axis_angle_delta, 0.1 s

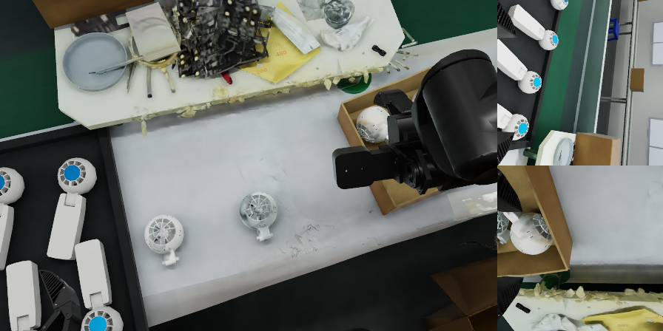R 358 -352 100, 50 -28 -82, 74 -36 57, 70. L 474 224 200, 94 -14 -30, -14 -99 2, 94. Camera 233 21 889, 24 -19 -95, -61 -79 0

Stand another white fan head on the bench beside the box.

right position: 0.0 -0.1 -1.7; rotation: -0.29 0.88 -0.37 0.2; gripper: 7.0
